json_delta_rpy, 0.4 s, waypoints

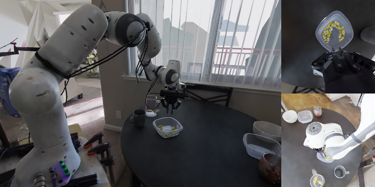R 673 75 122, -1 -1 -100, -56 83 0, 25. Camera 21 -518 611, 53 76 -38, 82 -57 1

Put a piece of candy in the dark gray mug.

{"arm": {"position": {"x": -2.8, "y": -27.4, "z": -34.6}, "rotation": {"roll": -1.8, "pitch": -2.3, "yaw": -6.0}, "grip": 0.28}}
